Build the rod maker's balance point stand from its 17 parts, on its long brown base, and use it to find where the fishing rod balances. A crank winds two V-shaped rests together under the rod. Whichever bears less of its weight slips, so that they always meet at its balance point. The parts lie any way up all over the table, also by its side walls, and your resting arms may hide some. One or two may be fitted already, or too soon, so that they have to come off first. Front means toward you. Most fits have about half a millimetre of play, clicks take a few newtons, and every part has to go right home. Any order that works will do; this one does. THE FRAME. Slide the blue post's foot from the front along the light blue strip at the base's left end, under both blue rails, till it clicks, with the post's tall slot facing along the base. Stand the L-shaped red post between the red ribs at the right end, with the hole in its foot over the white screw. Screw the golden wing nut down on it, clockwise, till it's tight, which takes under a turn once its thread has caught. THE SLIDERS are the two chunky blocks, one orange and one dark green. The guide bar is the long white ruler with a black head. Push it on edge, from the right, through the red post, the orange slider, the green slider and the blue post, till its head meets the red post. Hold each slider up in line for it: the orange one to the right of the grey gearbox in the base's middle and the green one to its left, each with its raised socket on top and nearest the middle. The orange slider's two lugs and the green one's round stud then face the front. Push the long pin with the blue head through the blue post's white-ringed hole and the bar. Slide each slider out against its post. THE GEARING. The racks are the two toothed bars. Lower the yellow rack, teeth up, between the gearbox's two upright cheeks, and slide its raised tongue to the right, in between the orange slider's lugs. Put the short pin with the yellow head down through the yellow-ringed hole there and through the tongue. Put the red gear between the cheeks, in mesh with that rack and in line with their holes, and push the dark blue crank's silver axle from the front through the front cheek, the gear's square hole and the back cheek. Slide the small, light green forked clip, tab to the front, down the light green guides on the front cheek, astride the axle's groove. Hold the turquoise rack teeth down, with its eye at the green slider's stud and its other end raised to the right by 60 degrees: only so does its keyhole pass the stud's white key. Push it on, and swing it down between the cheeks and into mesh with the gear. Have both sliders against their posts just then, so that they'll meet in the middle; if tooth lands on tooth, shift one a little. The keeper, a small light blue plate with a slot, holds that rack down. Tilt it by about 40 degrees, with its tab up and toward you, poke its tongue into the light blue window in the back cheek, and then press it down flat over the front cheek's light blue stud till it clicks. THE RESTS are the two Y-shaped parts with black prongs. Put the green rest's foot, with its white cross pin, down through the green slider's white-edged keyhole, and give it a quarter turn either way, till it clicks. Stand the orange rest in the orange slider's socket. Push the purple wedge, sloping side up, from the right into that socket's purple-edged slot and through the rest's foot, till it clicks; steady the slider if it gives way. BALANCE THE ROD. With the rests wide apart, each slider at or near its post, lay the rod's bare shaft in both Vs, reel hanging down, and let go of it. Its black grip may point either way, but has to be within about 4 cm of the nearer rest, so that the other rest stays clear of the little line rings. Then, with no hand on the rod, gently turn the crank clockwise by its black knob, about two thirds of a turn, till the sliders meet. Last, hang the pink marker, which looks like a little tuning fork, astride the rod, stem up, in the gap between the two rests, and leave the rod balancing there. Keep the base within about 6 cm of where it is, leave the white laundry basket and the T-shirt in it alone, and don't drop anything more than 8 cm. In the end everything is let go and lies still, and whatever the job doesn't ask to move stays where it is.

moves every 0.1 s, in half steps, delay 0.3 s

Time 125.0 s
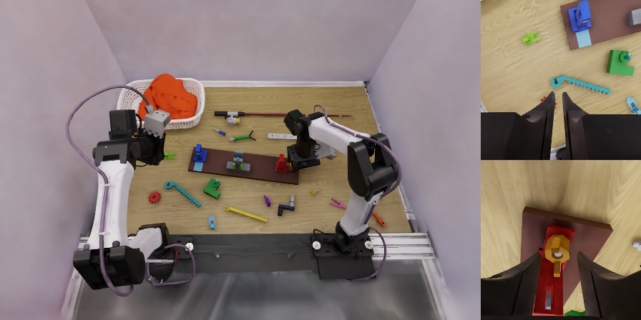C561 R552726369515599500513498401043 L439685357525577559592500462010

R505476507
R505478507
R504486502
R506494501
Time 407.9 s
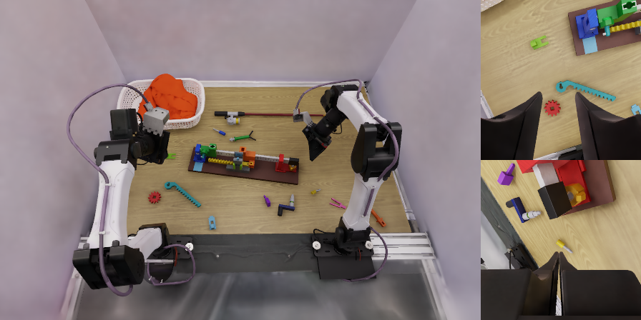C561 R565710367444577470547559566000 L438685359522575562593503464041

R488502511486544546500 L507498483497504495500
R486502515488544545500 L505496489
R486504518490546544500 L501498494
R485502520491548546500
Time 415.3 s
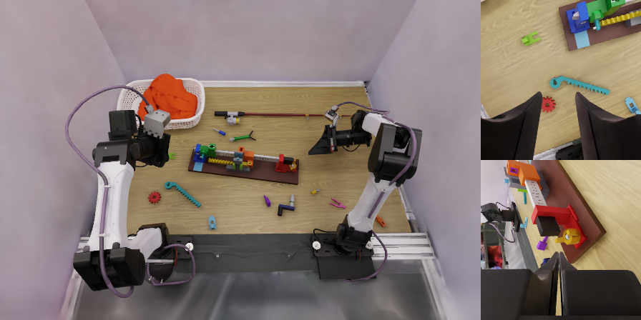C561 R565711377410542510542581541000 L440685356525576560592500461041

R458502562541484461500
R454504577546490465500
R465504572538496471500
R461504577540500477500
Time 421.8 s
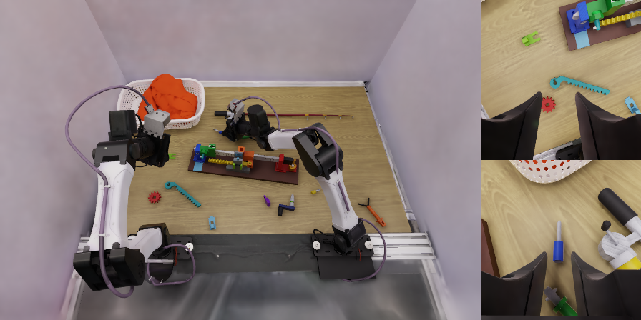C561 R484728412418534547553511584028 L440685356525576560592500461041

R486514500
R490512497
R495508496
R495504496
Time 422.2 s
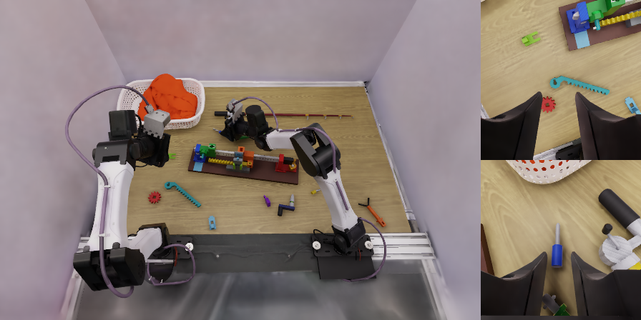C561 R482730413418534547553511584028 L440685356525576560592500461041

R495504496
R495504496
R495504496
R496504498
R499504498
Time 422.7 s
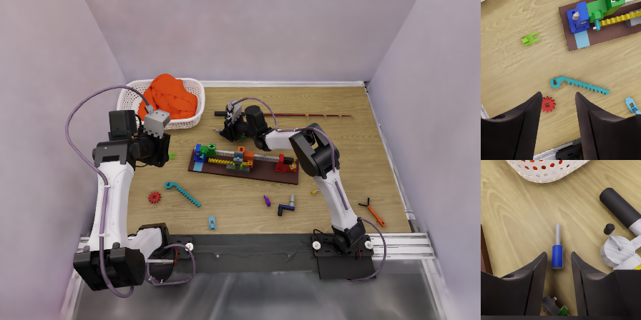C561 R482730413419534547553511584028 L440685356525576560592500461041

hold
hold
hold
hold
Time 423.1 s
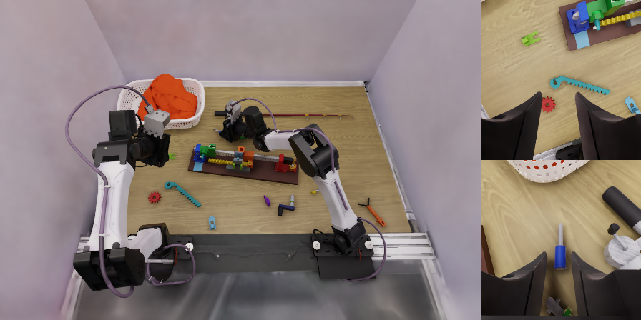C561 R481731413419535547554512583028 L440685356525576560592500461041

R500500500500500500471
R500500500500500500471
R500500500500500500482
R500500500502498499488
R500500500502500499488
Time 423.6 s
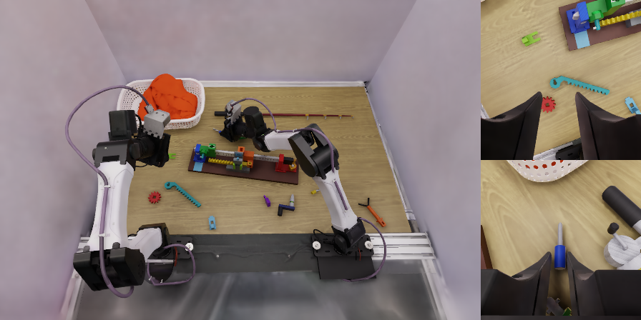C561 R481731413419535548554512583012 L440685356525576560592500461041

R500500500500500500488
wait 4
R500492500
R500484500
R500476500
R500468500
R500468500
R500470500
R502470499
R502470499
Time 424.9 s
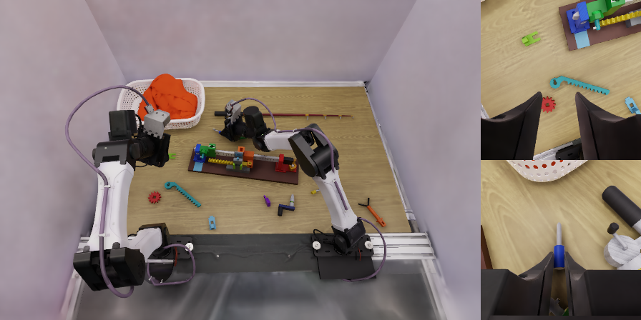C561 R481731413419535547554512583012 L440685356525576560592500461041

R502470499
R502470499
R500470500
R498472501
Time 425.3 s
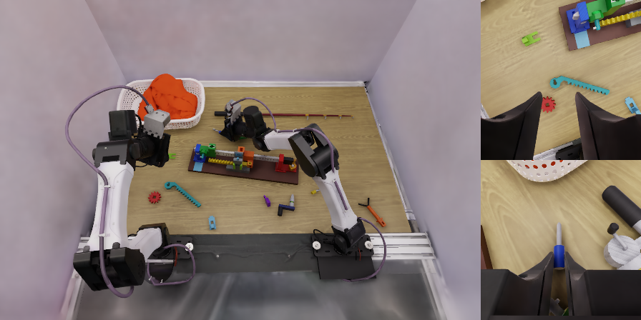C561 R481731413419535547554512583012 L440685356525576560592500461041

R498474504505498504490
R498480504505498504490
R497490502
R500496503
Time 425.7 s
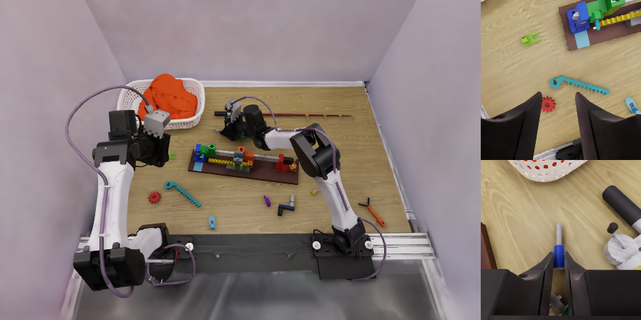C561 R482729412420536547554513583012 L440685356525576560592500461041

R500496503
R500496503
R500496503
R500496503
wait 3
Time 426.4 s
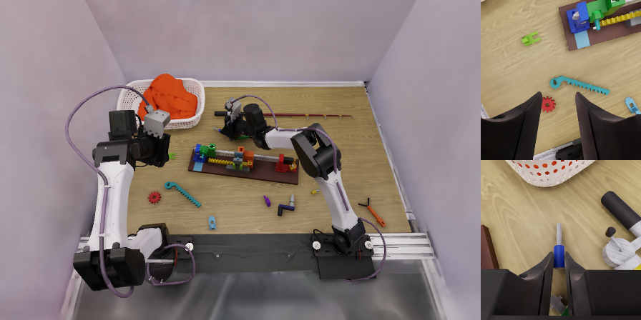C561 R481728413419535547554512583012 L440685356525576560592500461041

hold
hold
R502504499
R502504499
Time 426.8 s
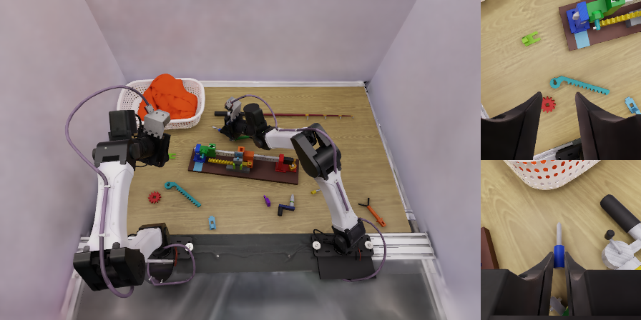C561 R481727413419534547554512583012 L440685356525576560592500461041

R500488503
R498470504502502499490
R491432509505506497490
R486396515509512496490
R480358517515522494490
R474342509519530492490
R472356485516540491490
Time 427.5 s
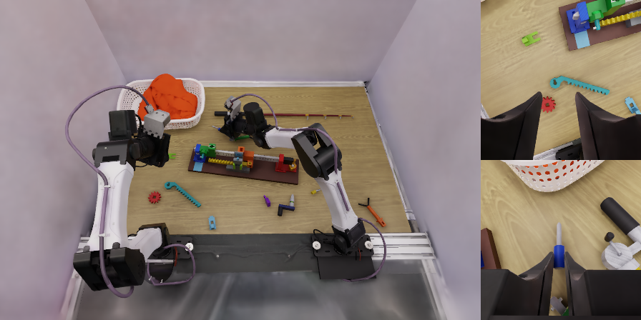C561 R481722414419534548554511583012 L440685356525576560592500461041

R475378469509550491490
R482418451498558494490
R487444443490564500490
R494474436481566508490
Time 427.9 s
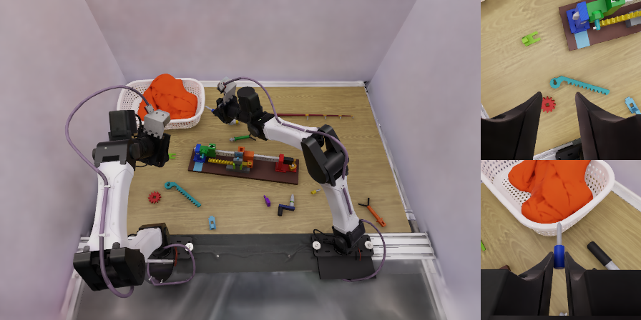C561 R474694414425525562564500577012 L440685356525576560592500461041

R497490431479566515490
R509500454482552513490
R511510453482550520490
R512520447480550524490
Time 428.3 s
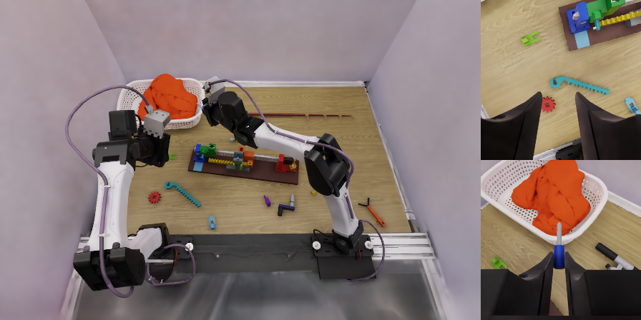C561 R467685402440525576579504561012 L440685356525576560592500461041

R513526456482542520490
R501534440483540524490
R497540434482540530490
R505534452487536524490
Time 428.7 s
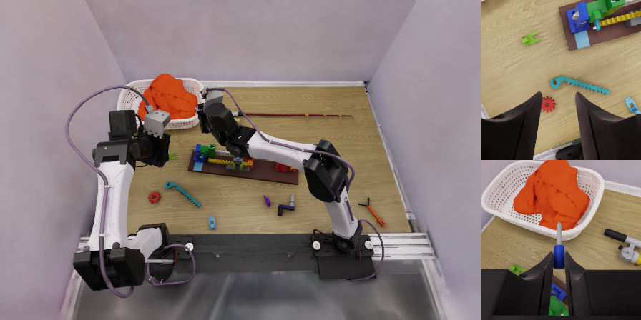C561 R465684395453524585588516545012 L440685356525576560592500461041

R502534447488536531490
R499536444489538537490
R499548437487540544490
R493552429488540548490
